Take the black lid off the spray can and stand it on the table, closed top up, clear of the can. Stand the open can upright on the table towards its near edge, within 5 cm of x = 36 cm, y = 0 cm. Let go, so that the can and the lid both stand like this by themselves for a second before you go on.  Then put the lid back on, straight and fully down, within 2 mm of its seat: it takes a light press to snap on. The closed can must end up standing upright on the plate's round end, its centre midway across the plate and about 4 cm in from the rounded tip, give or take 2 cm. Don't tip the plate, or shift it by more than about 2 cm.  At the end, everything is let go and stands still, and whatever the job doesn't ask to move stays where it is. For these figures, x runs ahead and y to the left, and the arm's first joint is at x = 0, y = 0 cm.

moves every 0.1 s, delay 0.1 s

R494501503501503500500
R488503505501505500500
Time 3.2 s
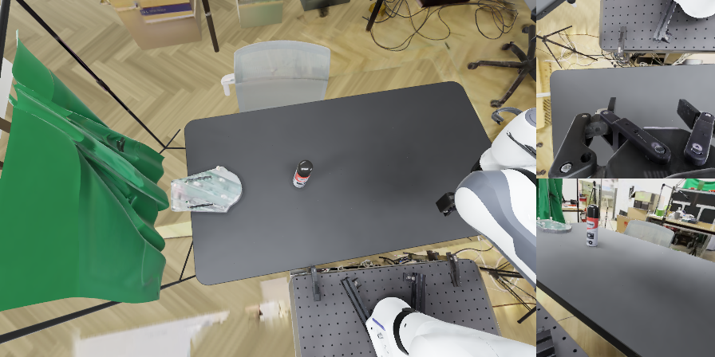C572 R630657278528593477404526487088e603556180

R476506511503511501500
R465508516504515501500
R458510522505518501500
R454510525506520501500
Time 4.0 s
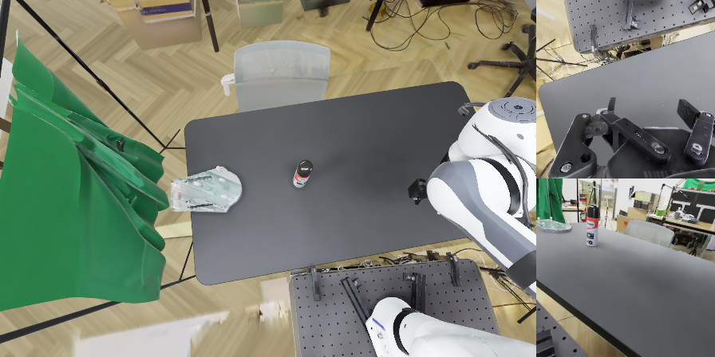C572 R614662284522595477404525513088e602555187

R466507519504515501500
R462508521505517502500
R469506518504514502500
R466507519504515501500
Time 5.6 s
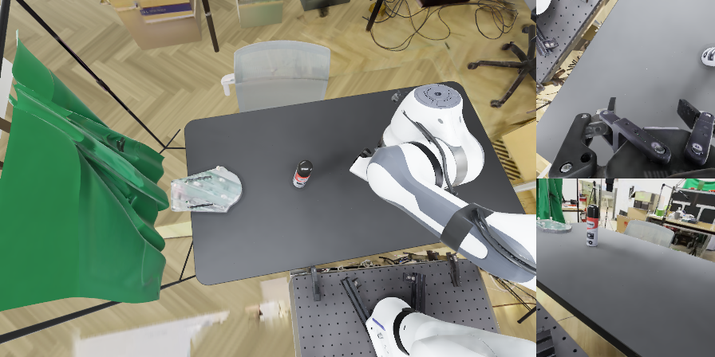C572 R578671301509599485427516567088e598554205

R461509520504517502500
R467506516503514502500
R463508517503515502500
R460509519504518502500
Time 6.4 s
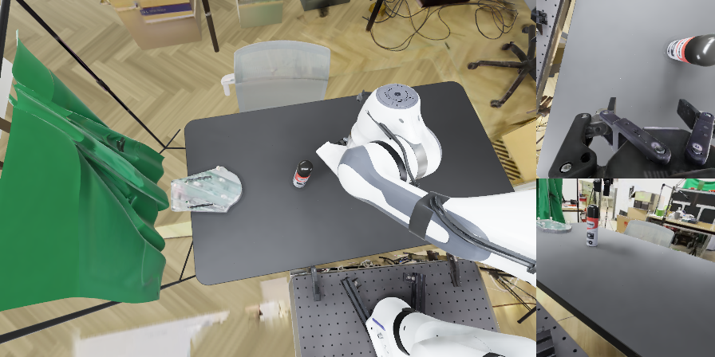C572 R560675310504600491449509585088e596556215

R465508518504515502500
R463509520504517501500
R470507517504514501500
R470508518504513500500
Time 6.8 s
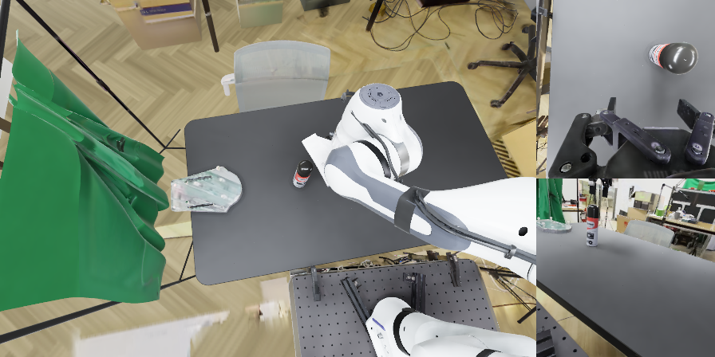C572 R550678314501600495462505592088e595557220

R473507518504512500500
R474507518504512500500
R480505514503509500500
R482504513502506499500
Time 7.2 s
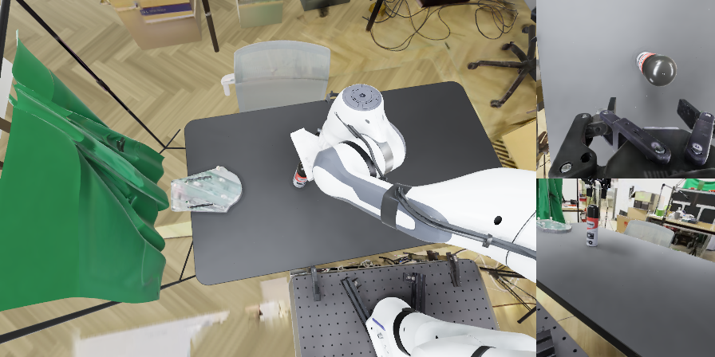C572 R542680317499600498473502596088e593559225

R485503512502504499500
R485503512502503499500
R486503510501503499500
R488503509
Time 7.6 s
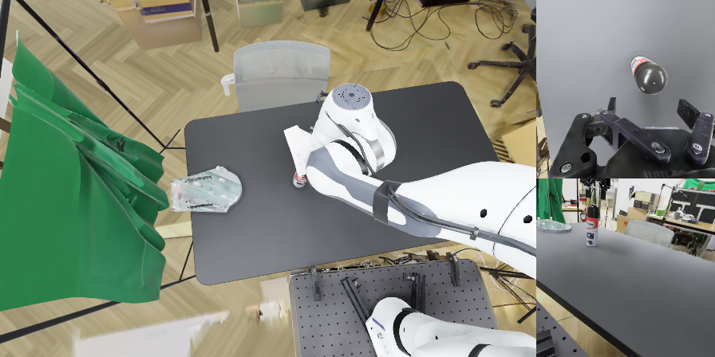C572 R539681319500600499477501597088e592560228

R488503509
R489502509
R489502508
R492501507
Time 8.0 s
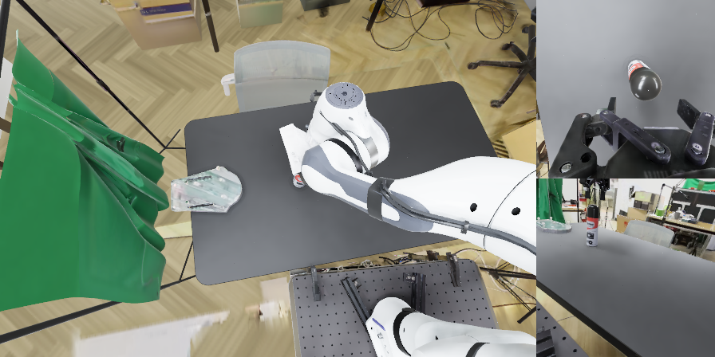C572 R536682321499600499478501598088e591561230

R495501505
R497500504
R498499503
R498499503
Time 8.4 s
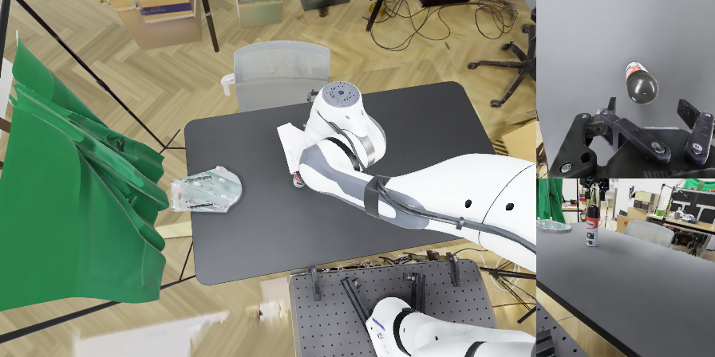C572 R534682321499600499478501598088e591562231

R499499503
R499500502
hold
hold
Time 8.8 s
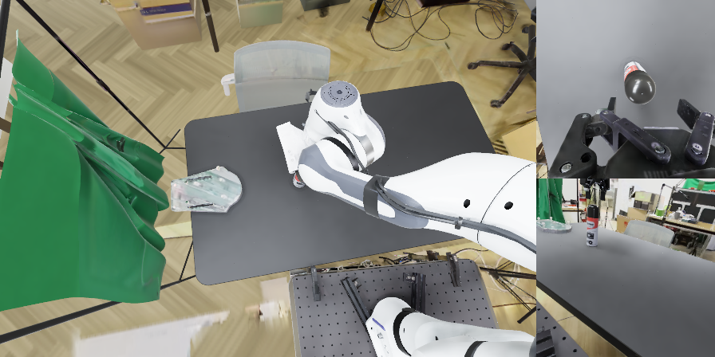C572 R534682322500600500479500598088e591562232

hold
hold
hold
hold
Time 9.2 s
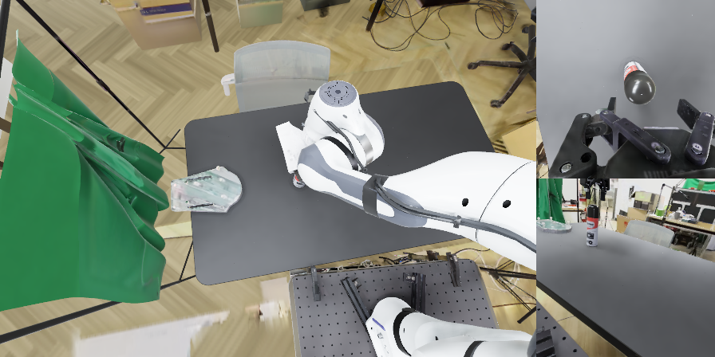C572 R534682322500600500479500598088e590562232

R498505497
R495511494
R495521494
R496530495
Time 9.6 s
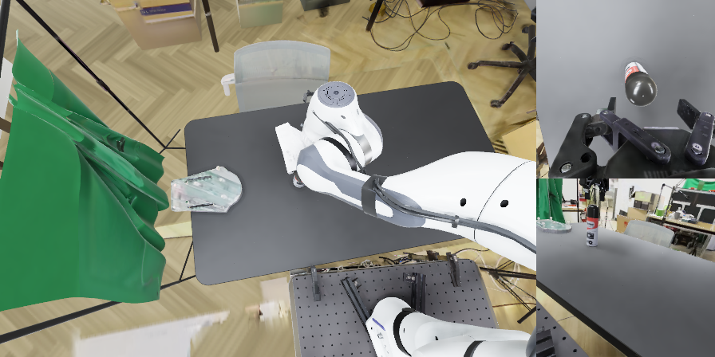C572 R533683322501600499479501598088e590563233

R498532497501500501490
R499532500502500502490
R500524501502500502491
R501517501503500502500
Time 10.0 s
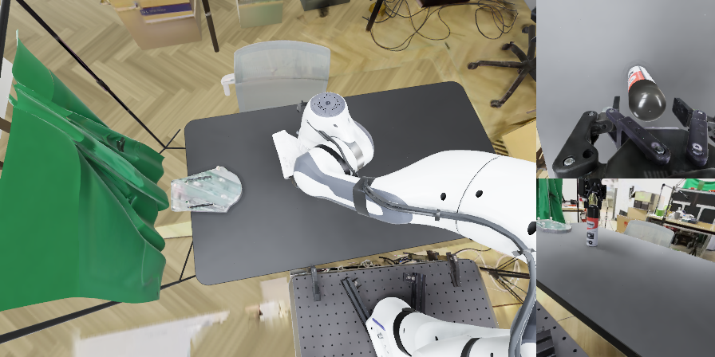C572 R532691320501600497479503598077e589565237

R502509502503500501500
R503505502503501501500
R503502501503501501500
R503502501503500501500
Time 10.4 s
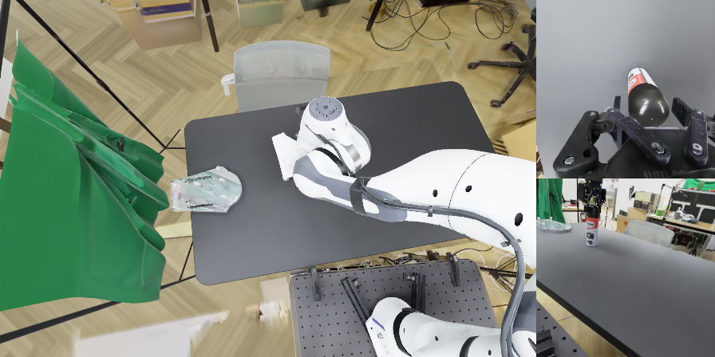C572 R532694320501600497479503598076e589566239

R503502501503500501500
R503502501503500501500
R503502500502500501460
R503501499501500501460
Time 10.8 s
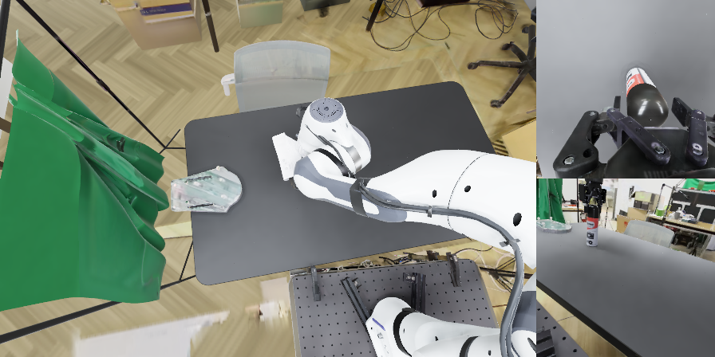C572 R532695321500600499479501598074e589566238

R502499499501500500460
R502497499501500500460
R501496499500500500460
R501496499500500500460
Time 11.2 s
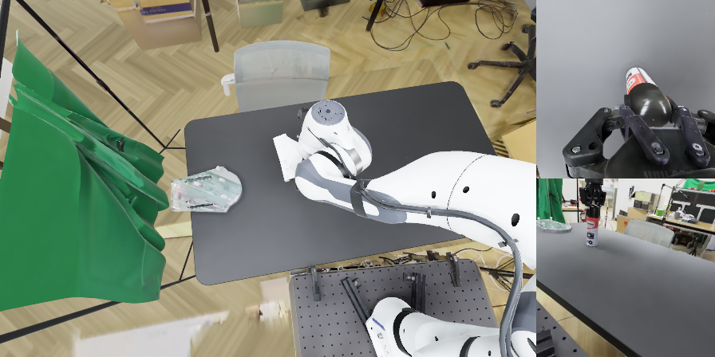C572 R532695321500600500479500598052e589566238

R500495499500500500460
R500493499500500500460
R500492499
R500491499
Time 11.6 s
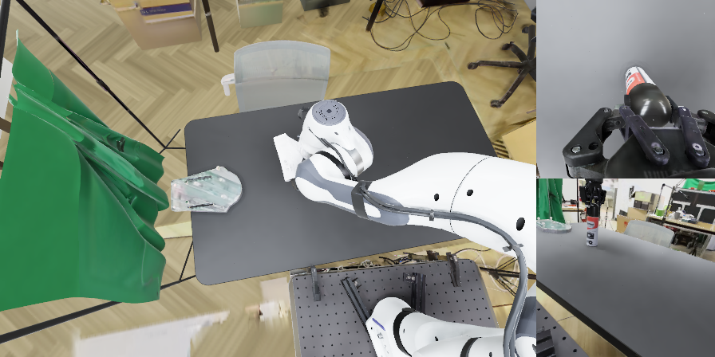C572 R532694321500600501479499598051e589565237

R500488498
R501484497
R501480495
R500477495497500500490
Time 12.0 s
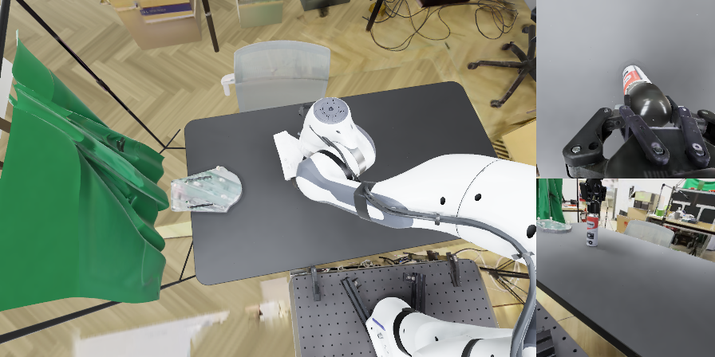C572 R533690322500600503479497598051e589564235

R499479494496500500490
R498483494496500501490
R497490495496499501490
R496495495496499501490
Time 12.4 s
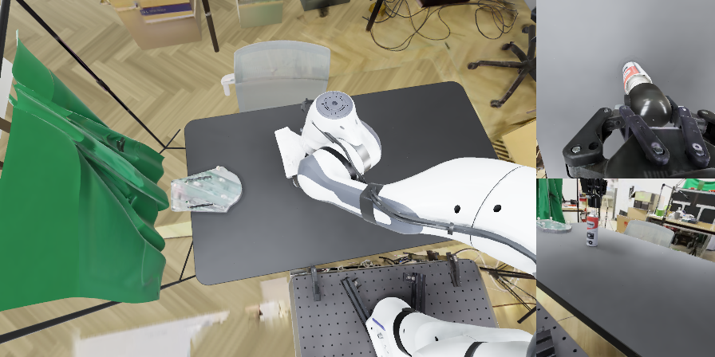C572 R534684322501600504480496598051e590562232

R496499495495499501490
R496500495495499501490
R496500495495499501490
R495500496495499501490
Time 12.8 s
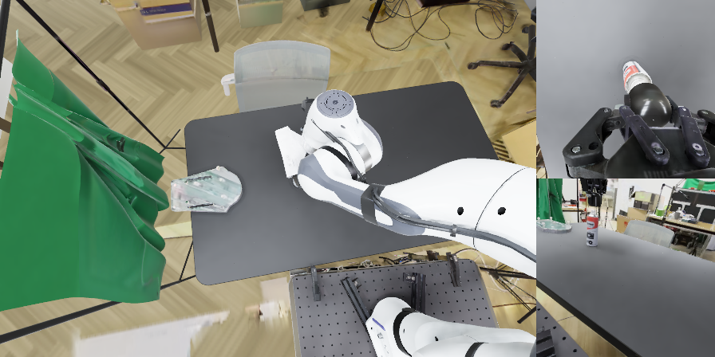C572 R534684321501600503480497598051e590562231

R495499498496499501490
R495499500
R496501501
R498503502
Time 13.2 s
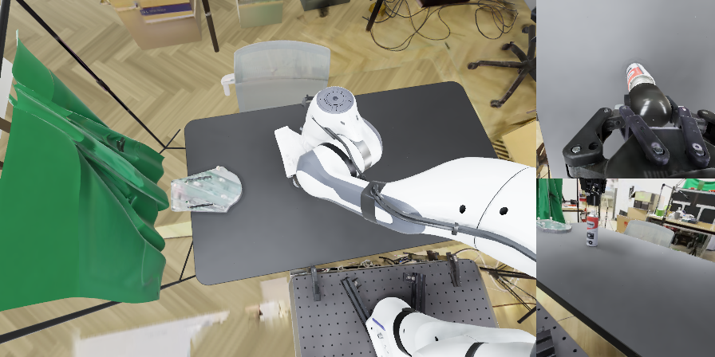C572 R533683320501600500479500598051e590562231

R499504502
R500503502
R501502502
hold
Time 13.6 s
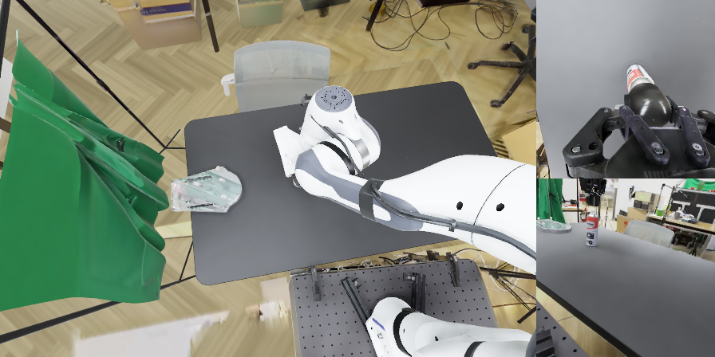C572 R532684320500600499479501598051e590562232

hold
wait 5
R507499500
R514499501
R527498501
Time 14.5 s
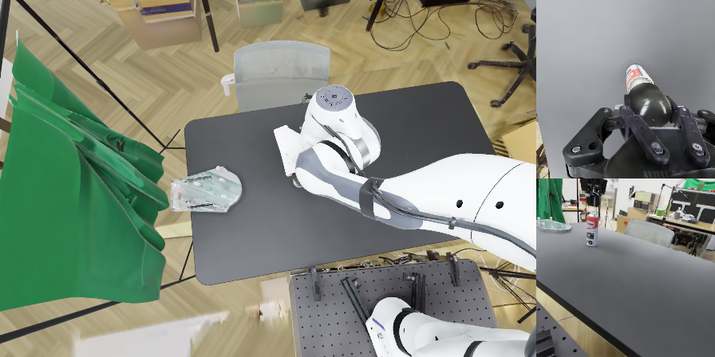C572 R533684321500600499479501598051e590563232

R538497501
R548497499
R553497498
R540496496
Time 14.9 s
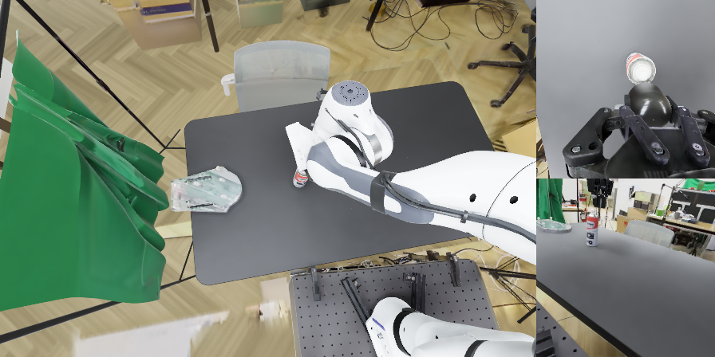C572 R542684323500600498478502598051e592562232

R539500495
R539505495
R530505496
R532513497503501501490
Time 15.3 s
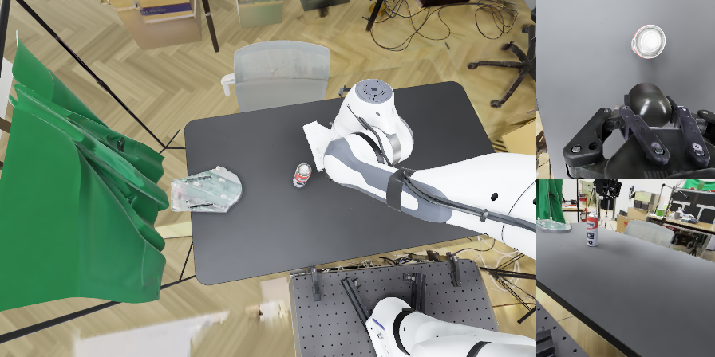C572 R554684324501600497478503598051e595561230

R533519498503501501490
R526516497503501501490
R525524498
R523531499
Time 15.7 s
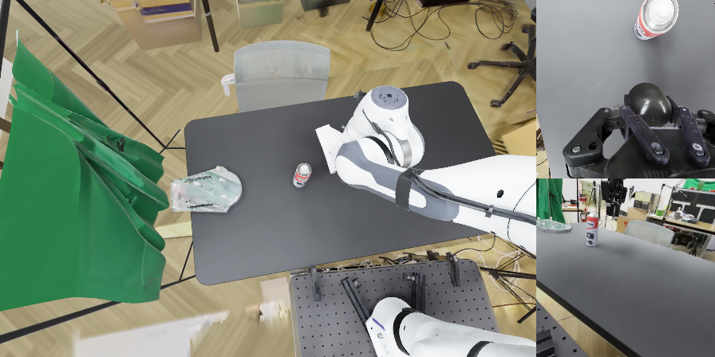C572 R563689323501600498479502598051e597561230

R517527500
R516534501
R516539502
R513532502
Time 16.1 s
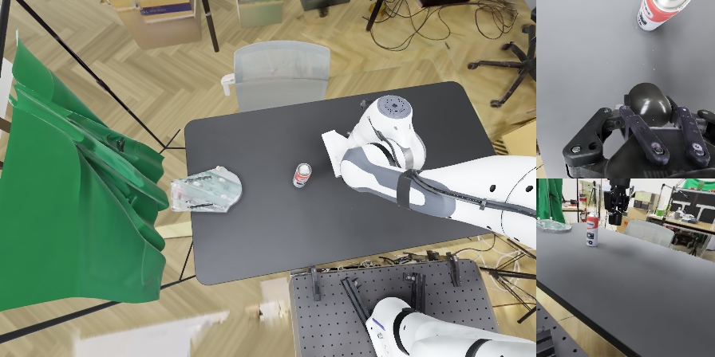C572 R567697323499600498480502598051e597562233

R514537502
R515541503502498499490
R513533503503498498490
R512536502502498498490
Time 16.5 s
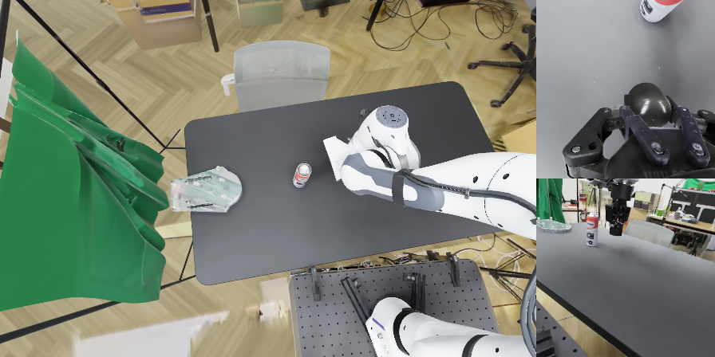C572 R570707323499600498480502598051e598565239

R511536502502499498490
R509532503503499499490
R507531503503499499490
R505528503503499498490
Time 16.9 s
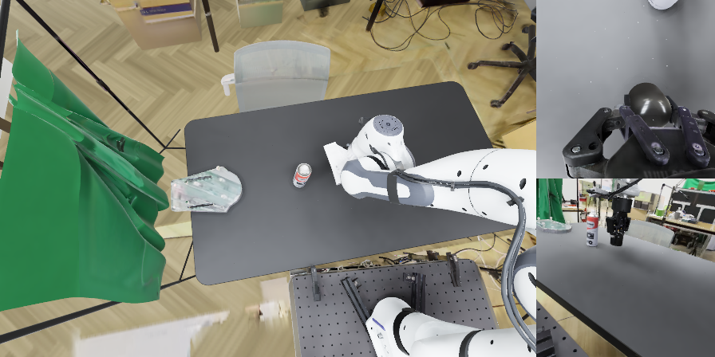C572 R572716323498600498480502598051e598569245

R504524503503499498490
R503518503503499498490
R502515504502500498490
R501513504502500498490
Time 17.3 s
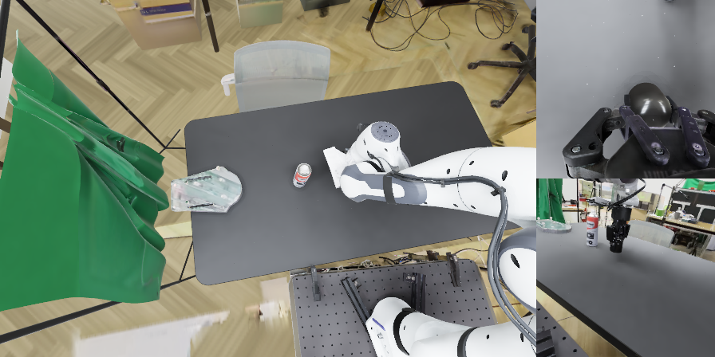C572 R573723323498600498479502598051e598572249

R501512505503500498490
R501512505503500498490
R502512505503500498490
R502512505503500498490
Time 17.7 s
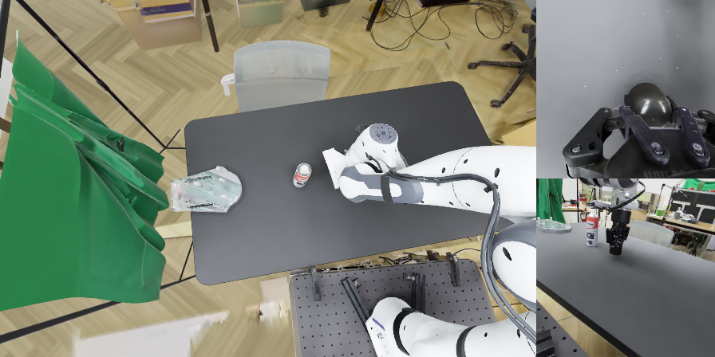C572 R573725323498600497479502598051e598573251

R502512505503500498490
R502509504503500497490
R501507504503500497490
R501504504503500497490
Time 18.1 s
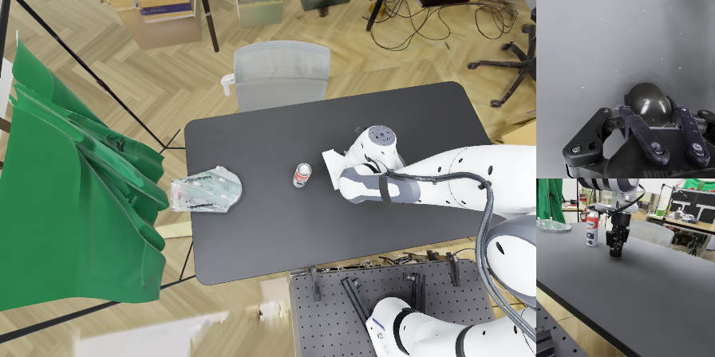C572 R573728323498600498479502598051e598575252

R501503504502500498490
R502503504502500498490
R502503504502500498490
R502503503
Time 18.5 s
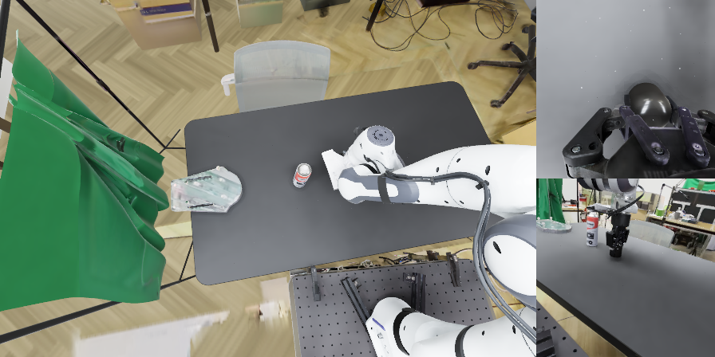C572 R573728323499600498479502598051e598575253

R500502502
hold
hold
hold
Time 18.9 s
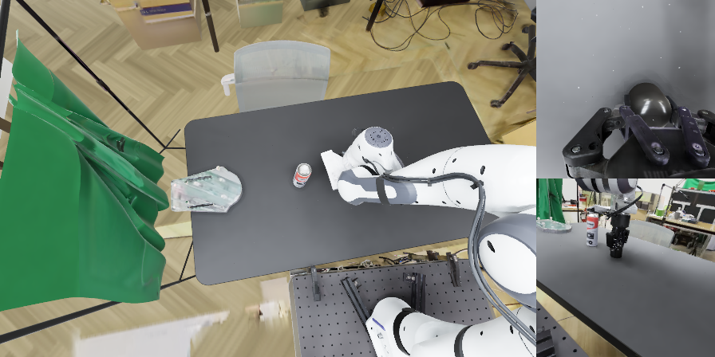C572 R573729324500600499479501598051e597575253

hold
hold
R500500500500500500537
R500500499500500500537
R500500499500500500537
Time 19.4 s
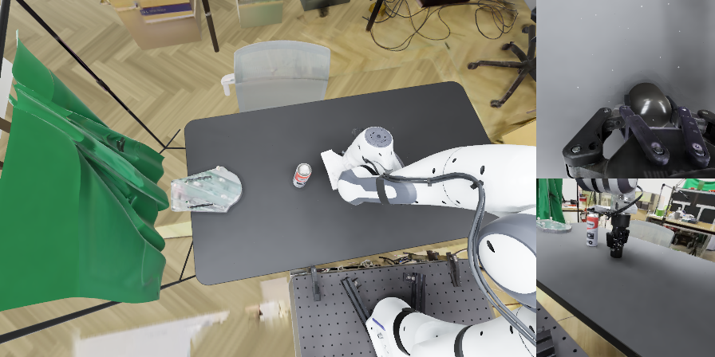C572 R574729324500600500479500598056e597575253

R500500499500500500528
R500493499500500500520
R500487499500500500511
R500473499
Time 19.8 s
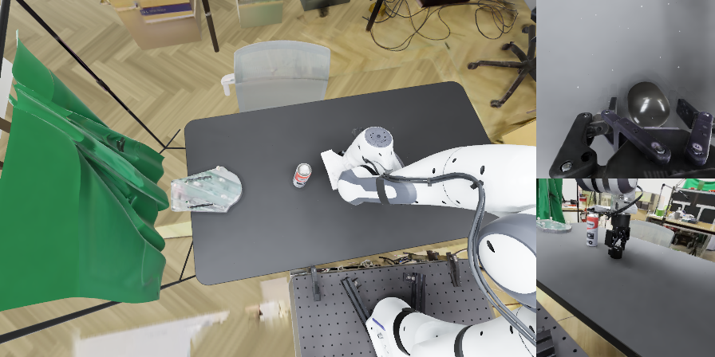C572 R574728324500600500479500598087e597575253

R500460498
R499448496
R497441492
R491440488
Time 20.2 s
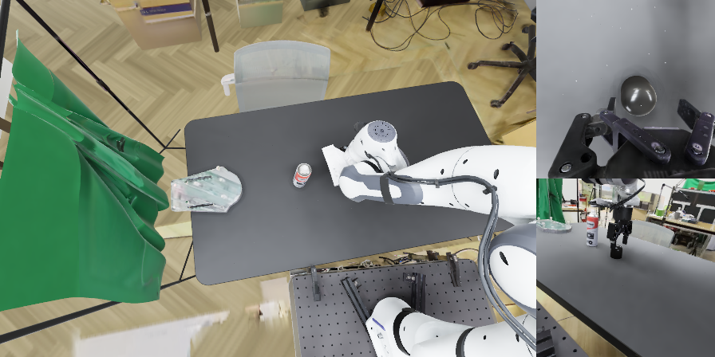C572 R574720327501600502479498598088e597572249

R487441485497500501500
R482445483497500502500
R478448482497500502500
R472452482497500502500
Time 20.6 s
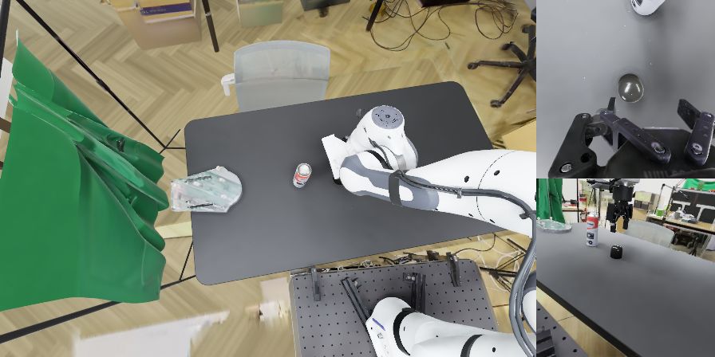C572 R570704327502600503479498598088e597565239

R468455482497500502500
R462461483497500501500
R458465485497501501500
R467476487496501502500
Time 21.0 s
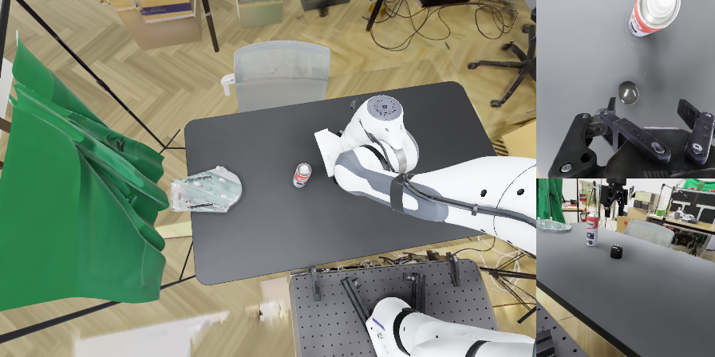C572 R561693325501600503478497598088e595562232

R465482487496501502500
R463486488496501502500
R469489489496501502500
R466492489496501501500
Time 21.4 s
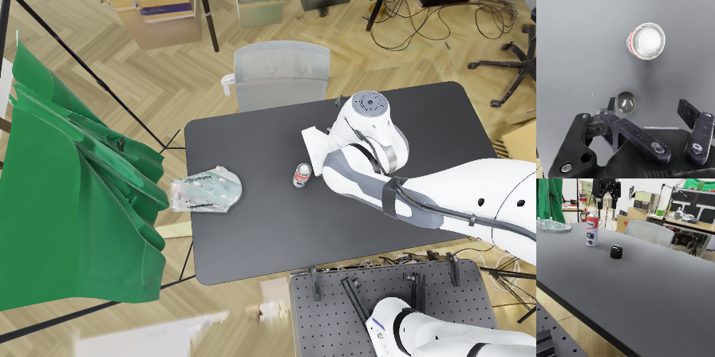C572 R551688324501600503478497598088e593561230

R468496490496501501500
R468498491496501501500
R476500492496500501500
R479501494496500501500
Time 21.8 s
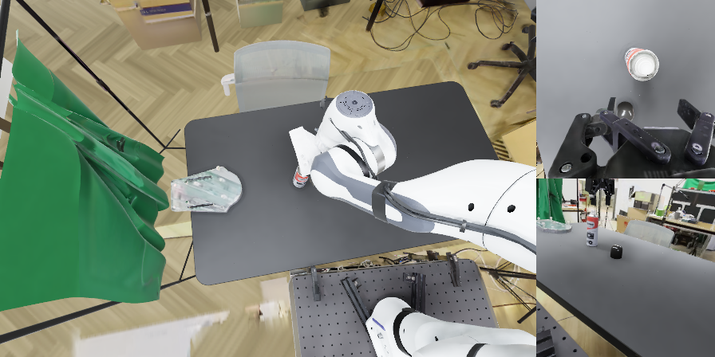C572 R542686323501600503479497598088e592561230

R482501494496500501500
R483501494496500500500
R484500494496500500500
R485500494497500500500
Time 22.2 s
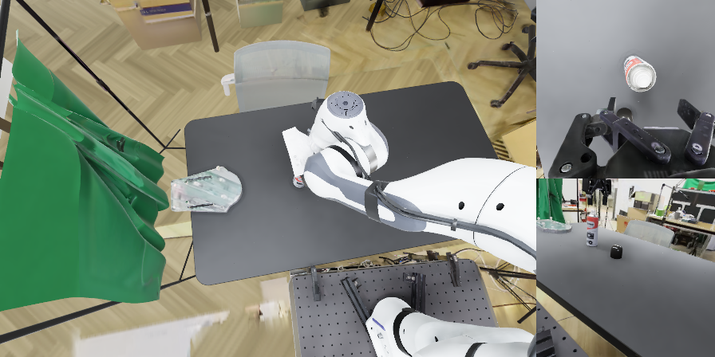C572 R538687322500600503479497598088e590562231

R486500494497500500500
R487500494497500500500
R488500495497500500500
R491499495497500499500
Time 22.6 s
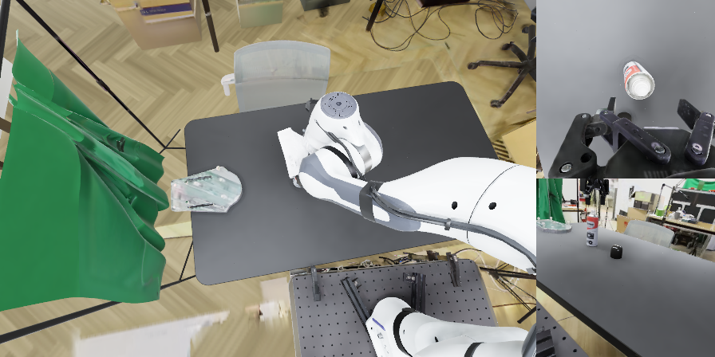C572 R534687322499600502479497598088e589563232

R494499495497500499500
R496499495497499499500
R497499495497499499500
R497499495497499499500
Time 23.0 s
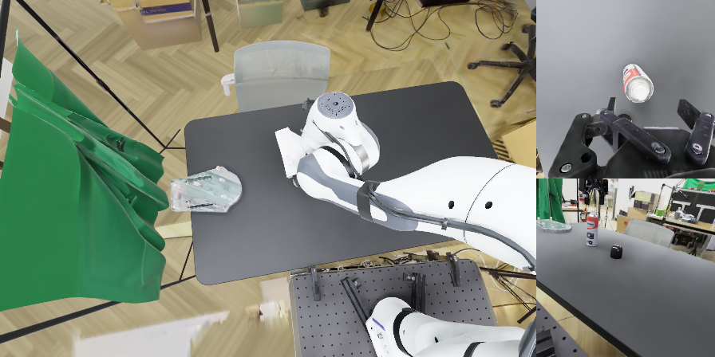C572 R533687322499600502480498598088e589563233

R497499495497499499500
R498499496
R499499498
hold
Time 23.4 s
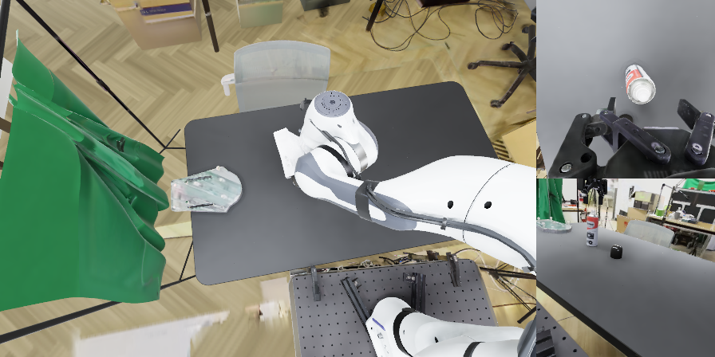C572 R532687321501600500479500598088e589563233

hold
hold
hold
hold
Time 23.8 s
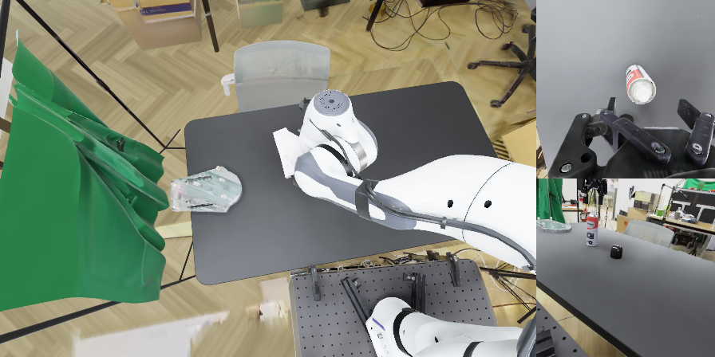C572 R532687321501600500479500598088e589563233

hold
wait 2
R499505499
R500511499
R500521500
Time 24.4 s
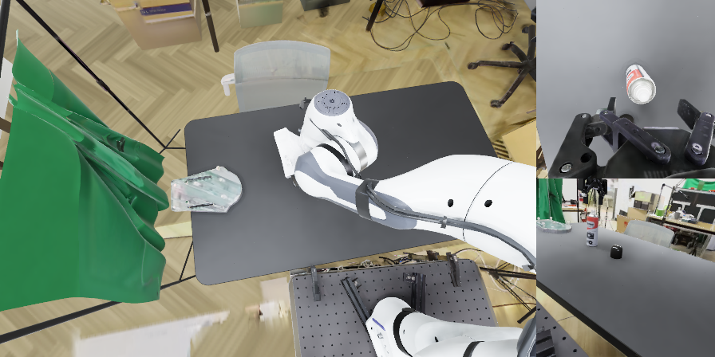C572 R533687321501600500479501598088e589563234

R500529500
R499533502501500501493
R500535503502500501493
R501530503503501501491
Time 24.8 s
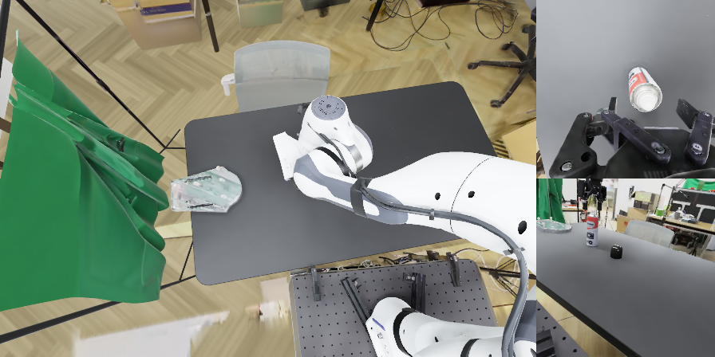C572 R532694320500600497478503598083e588565237

R502525503503501500500
R503517503503501500495
R503512503503501500500
R503506503504501500500
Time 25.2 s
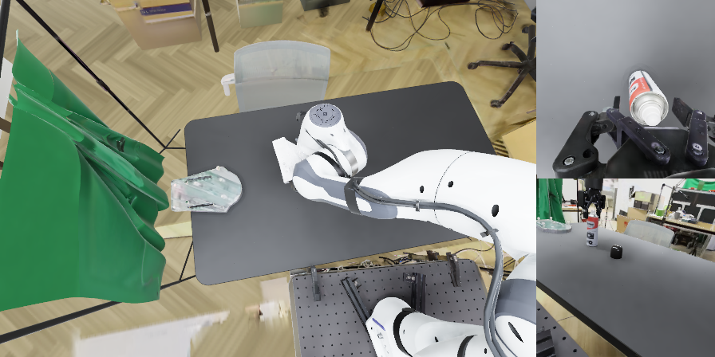C572 R532701320500600496478503598077e587568241

R503504503504501499500
R503502503504501499500
R503502502504501499500
R502502502503501500500
